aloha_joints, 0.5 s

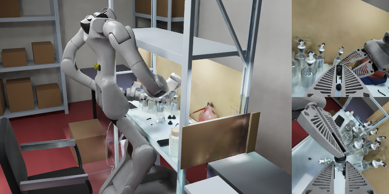R joints -62 -33 -55 -97 -24 0 49, 422 122 148, 11 68 -73, 77 41 50, 33. L joints 131 12 11 -105 -18 -19 -1, 390 142 182, 95 -20 -24, -13 -96 27, 14. Camera -409 -1583 893, 35 87 -34, 93 -38 0
[2.295, 0.215, 0.191, -1.839, -0.317, -0.339, -0.022, 0.12, -1.080, -0.571, -0.958, -1.690, -0.427, 0.008, 0.862, 0.27]

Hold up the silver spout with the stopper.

[2.279, 0.207, 0.194, -1.821, -0.309, -0.335, -0.019, 0.00, -1.080, -0.571, -0.957, -1.690, -0.428, 0.011, 0.863, 0.00]
